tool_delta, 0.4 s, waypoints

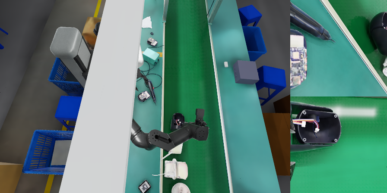R 333 1180 277, -2 92 38, 99 7 -11, 42. L -18 1283 619, 45 61 -65, -82 0 -57, 92. Camera 1368, 0 92 39, 100 0 0

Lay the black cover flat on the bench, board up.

R500499494500500500501 L494518497496500502500
